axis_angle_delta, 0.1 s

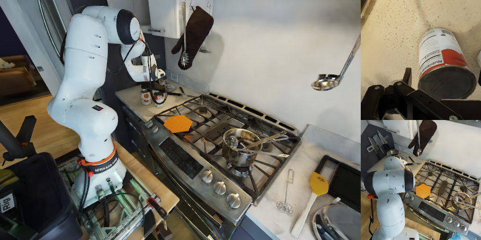R 578 346 103, 25 15 -96, -51 86 0, 89. Camera -70 -517 630, 59 56 -59, 68 -73 -1

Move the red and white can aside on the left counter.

position: 1.2 0.9 -1.6; rotation: 0.71 -0.62 0.33 0.3; gripper: 8.9
